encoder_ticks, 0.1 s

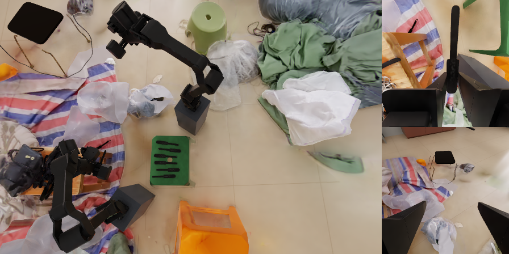R joints 1 68 74 -43 0 -1, 351 -306 292, 80 1 -60, 2 -100 2, 86. L joints -28 84 50 -59 0 46, 192 212 44, -4 2 -100, -96 -29 3, 14. Camera -184 -12 990, 12 -19 -97, -84 -55 0
2056,2827,2894,1556,2051,2035,86,1733,3000,2618,1375,2045,2567,14

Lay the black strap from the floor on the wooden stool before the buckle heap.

2056,2827,2894,1556,2051,2035,86,1899,2989,2709,1276,2041,2609,0
